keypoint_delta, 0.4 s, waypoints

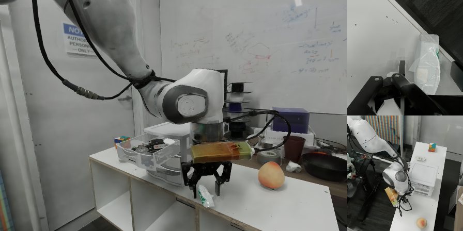R 83 315 444, 0 100 0, -99 0 -11, 65. Camera 335, -1 18 98, 100 3 0

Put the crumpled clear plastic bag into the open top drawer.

R501507500495500502504500502
